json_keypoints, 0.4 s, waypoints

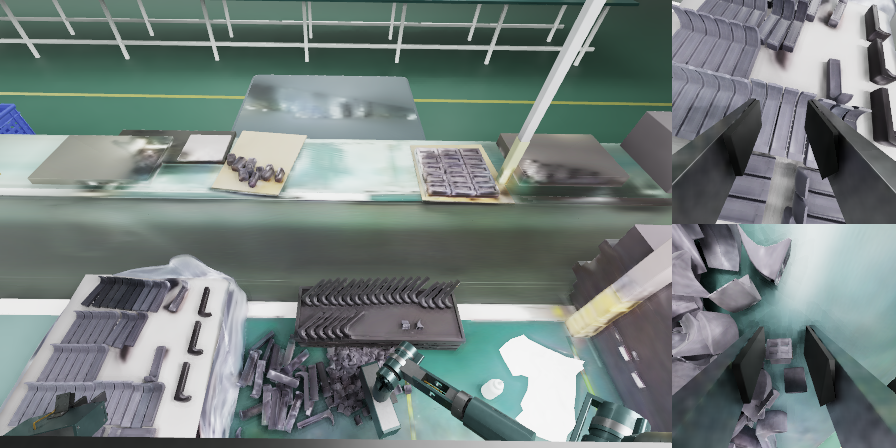R 304 -107 21, 0 0 -100, -96 -29 0, 30. L 283 554 179, 64 8 -76, 21 -97 7, 34. Base. Camera 109 2 1003, 66 0 -75, 1 -100 1
{"right": {"points": [304.5, -107.9, 140.7, 328.1, -100.2, 20.6, 280.1, -114.7, 20.8]}, "left": {"points": [206.2, 544.5, 270.8, 288.9, 528.0, 181.3, 277.3, 580.9, 177.2]}, "base": [0.0, 0.0, 0.000]}

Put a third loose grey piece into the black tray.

{"right": {"points": [304.6, -108.2, 138.7, 322.9, -102.0, 18.6, 285.3, -113.4, 18.7]}, "left": {"points": [206.0, 544.5, 270.7, 288.8, 528.3, 181.2, 277.2, 580.9, 177.2]}, "base": [0.1, 0.0, 0.000]}
